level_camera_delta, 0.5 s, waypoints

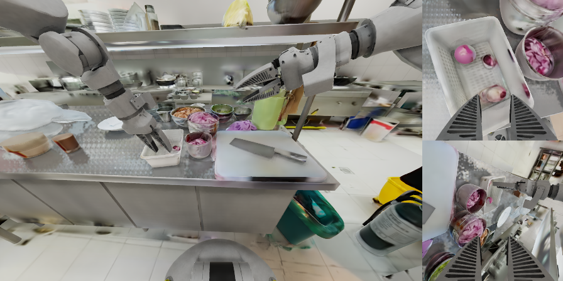R 107 89 427, -81 45 38, -56 -78 -28, 50. L -205 293 397, 21 95 23, 96 -16 -24, 58. Base. Camera 1209, -1 54 84, 100 2 0

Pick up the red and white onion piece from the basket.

R500500500500500500499 L510546509499500499499 B500500500
